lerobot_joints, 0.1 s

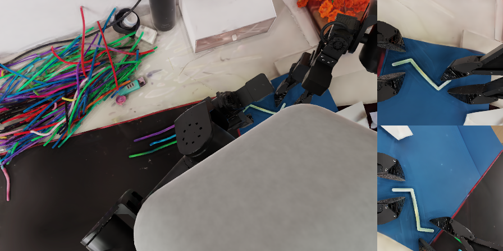R joints -15 -61 41 -92 10 -29 78, 246 -271 14, -34 37 -87, 74 67 0, 29. L joints -12 0 -59 -102 -41 68 -55, 277 -169 7, 7 -50 -86, -99 -15 1, 37. Camera 151 35 868, 15 -5 -99, -32 -95 0
{"right_j1.pos": -15.2, "right_j2.pos": -61.2, "right_j3.pos": 40.7, "right_j4.pos": -92.1, "right_j5.pos": 9.7, "right_j6.pos": -28.6, "right_j7.pos": 77.7, "right_grip.pos": 31, "left_j1.pos": -12.0, "left_j2.pos": 0.2, "left_j3.pos": -59.1, "left_j4.pos": -102.3, "left_j5.pos": -40.9, "left_j6.pos": 68.3, "left_j7.pos": -55.5, "left_grip.pos": 40}

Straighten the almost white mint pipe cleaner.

{"right_j1.pos": -15.4, "right_j2.pos": -60.5, "right_j3.pos": 40.9, "right_j4.pos": -90.9, "right_j5.pos": 9.9, "right_j6.pos": -29.6, "right_j7.pos": 77.5, "right_grip.pos": 0, "left_j1.pos": -13.1, "left_j2.pos": 1.0, "left_j3.pos": -60.0, "left_j4.pos": -102.2, "left_j5.pos": -38.6, "left_j6.pos": 68.8, "left_j7.pos": -53.5, "left_grip.pos": 0}
